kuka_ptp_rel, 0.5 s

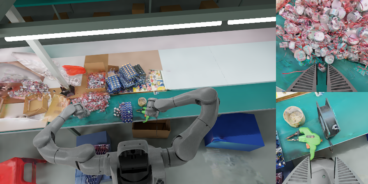R joints 69 -48 -137 -140 169 19 -62, 401 -159 145, 22 -8 -97, -33 -94 0, 61. L joints -11 78 84 -96 -130 34 48, 519 443 20, 28 11 -95, 37 -93 0, 25. Camera -114 -24 1307, 55 -3 -83, -9 -100 -3

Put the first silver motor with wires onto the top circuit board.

R: GRIP(62.1)
L: PTP_REL {A1 -3.11, A2 6.36, A3 -2.10, A4 -9.23, A5 -6.00, A6 1.47, A7 6.70}
L: GRIP(0.0)
